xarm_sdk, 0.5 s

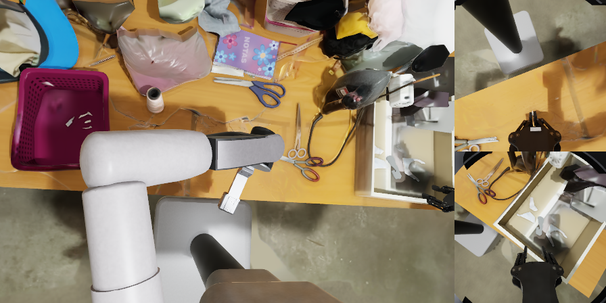R 291 -605 145, 35 24 -91, 56 -83 0, 39. L 350 8 19, -1 0 -100, 33 94 0, 2. Camera 262 210 862, 14 -21 -97, 6 -97 22
right.set_servo_cartesian([291.0, -605.0, 145.0, -179.8, -24.8, 34.1])
right.set_gripper_position(471)
left.set_servo_cartesian([350.0, 8.3, 18.6, -179.9, -0.7, 160.5])
left.set_gripper_position(30)

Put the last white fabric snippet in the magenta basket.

right.set_servo_cartesian([291.1, -605.1, 145.0, -179.9, -24.7, 34.2])
right.set_gripper_position(468)
left.set_servo_cartesian([352.8, 7.6, 51.5, -179.7, -0.4, 160.5])
left.set_gripper_position(0)
